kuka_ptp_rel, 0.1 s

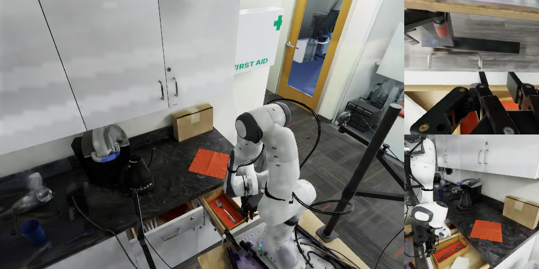R joints 3 22 -4 -167 24 169 -29, 204 -29 189, -33 5 -94, -6 100 7, 31. Camera -352 551 1360, 71 -36 -61, -46 -89 0

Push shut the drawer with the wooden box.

PTP_REL {A1 -2.63, A2 3.56, A3 2.23, A4 0.95, A5 0.73, A6 2.06, A7 -1.17}
GRIP(30.7)
